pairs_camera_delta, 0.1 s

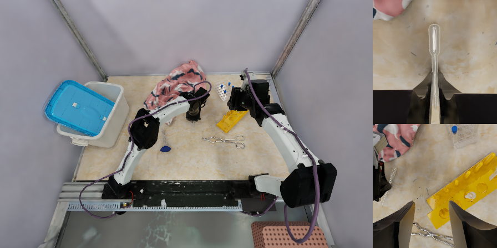R 225 -101 795, -21 -38 90, 98 -7 20, 44. L 42 -22 974, 11 16 98, 98 14 -13, 6. Camera 859, -3 -48 -87

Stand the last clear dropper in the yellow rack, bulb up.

R: position x=-42 y=+17 z=+0 rotation rx=-6.3 ry=-9.7 rz=+0.1 grip=-1 | L: position x=-1 y=-30 z=-56 rotation rx=+9.2 ry=+12.3 rz=+3.3 grip=-6
